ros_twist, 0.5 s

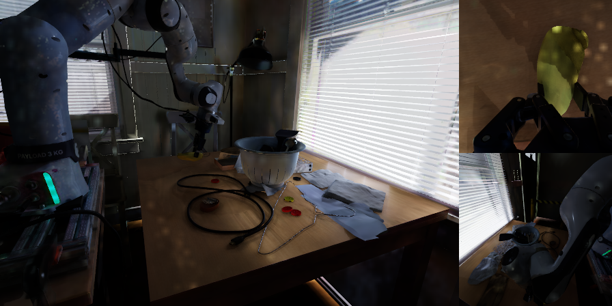R 479 397 52, -30 4 -95, 14 99 0, 44. Camera 154 -671 373, 41 87 -28, 90 -43 1

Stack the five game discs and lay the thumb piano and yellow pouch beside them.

twist: {linear: {x: -0.006, y: 0.010, z: -0.060}, angular: {x: 0.00, y: 0.00, z: 0.00}}
gripper: {position: 0.003}
